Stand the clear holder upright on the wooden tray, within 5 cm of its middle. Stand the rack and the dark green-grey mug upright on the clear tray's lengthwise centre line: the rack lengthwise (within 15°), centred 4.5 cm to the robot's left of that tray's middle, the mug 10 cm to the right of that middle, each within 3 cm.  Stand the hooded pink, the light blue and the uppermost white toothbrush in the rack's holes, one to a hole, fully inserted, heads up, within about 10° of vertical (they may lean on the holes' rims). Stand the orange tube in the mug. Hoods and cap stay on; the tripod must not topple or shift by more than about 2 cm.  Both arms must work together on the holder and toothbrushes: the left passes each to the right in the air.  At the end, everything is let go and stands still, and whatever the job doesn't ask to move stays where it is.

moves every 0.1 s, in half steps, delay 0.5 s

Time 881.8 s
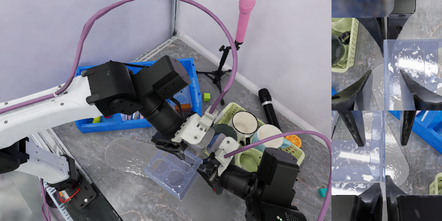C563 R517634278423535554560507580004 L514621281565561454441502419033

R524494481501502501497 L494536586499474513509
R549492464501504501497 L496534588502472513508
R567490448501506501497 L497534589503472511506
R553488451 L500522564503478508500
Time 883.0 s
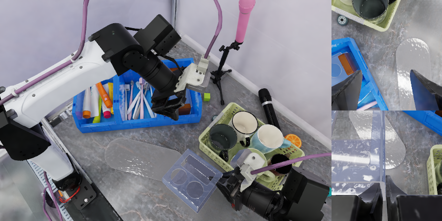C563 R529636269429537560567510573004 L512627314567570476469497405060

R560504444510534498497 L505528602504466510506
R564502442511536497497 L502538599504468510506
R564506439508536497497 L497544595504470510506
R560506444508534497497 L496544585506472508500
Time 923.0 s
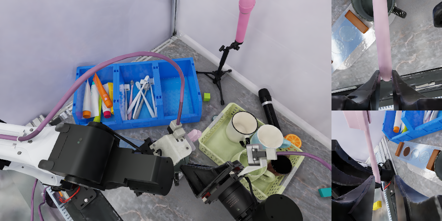C563 R513621274444512582552582524026 L492633271541587527549503413013

R500506503
R500510503
R500510503
R500508503
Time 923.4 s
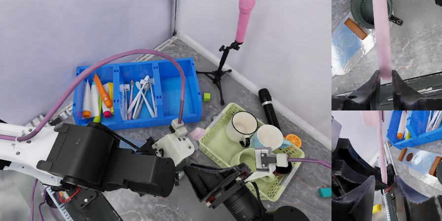C563 R514615273444506583554579530026 L494631271545585528550502413013

R501508504
R501508504
R500508503
R500508503
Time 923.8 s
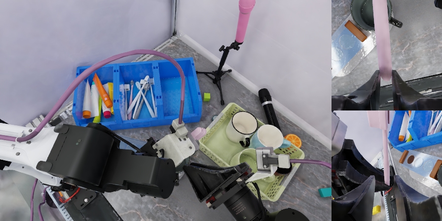C563 R514614273444504583554578532026 L495631272546584529550502413013

R500506503
R500504503
hold
hold
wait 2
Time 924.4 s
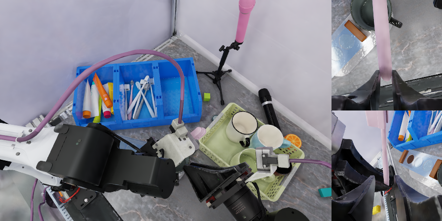C563 R514614273444505583554578532026 L495631271546584529550502414013

hold
hold
hold
hold
R488498516
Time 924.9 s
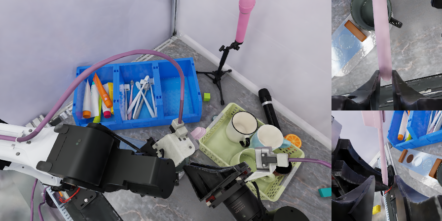C563 R514615273444505583553579531026 L495631271546584529550502414013

R476498530500498497500
R478498532
R477492536
R481488531504500496500
R482486533507500496500
R485486527507500496500
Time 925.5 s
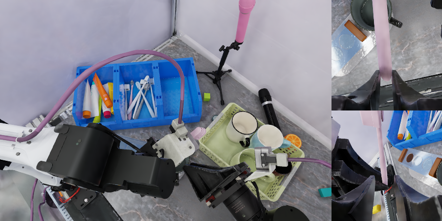C563 R513616274444507582553579530026 L495631271546584529550502414013

R489488523507502496500
R492486520507502496500
R490482521507502496500
R488482521507500496500
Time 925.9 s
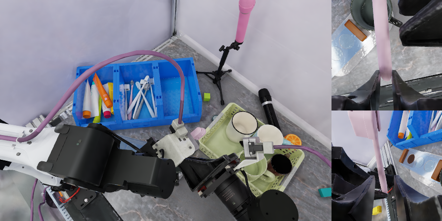C563 R510617278442508581552580529026 L495631271546584529550502414013

R488486521507500496500
R489488520507502496500
R493488516507502496500
R496486510507502496500
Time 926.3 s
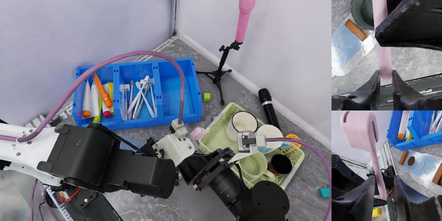C563 R508618281442509581552580529026 L495631272545584529550502414013

R499482507508502497500
R499480507508502497500
R499482507508500497500
R497482506508500497500
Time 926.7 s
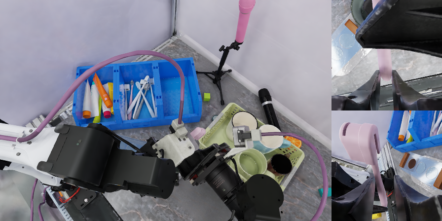C563 R506618283442509581553580529026 L495631272545584529550502414013

R499482504508500497500
R499488504506500497500
R500492503
R501492501
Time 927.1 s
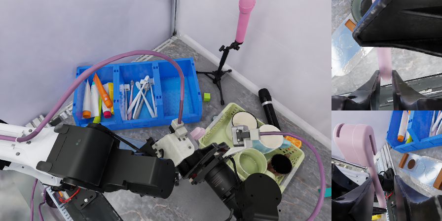C563 R506618284442509581553580529026 L495631272546584529550502414013

hold
hold
hold
R500500500500500500474
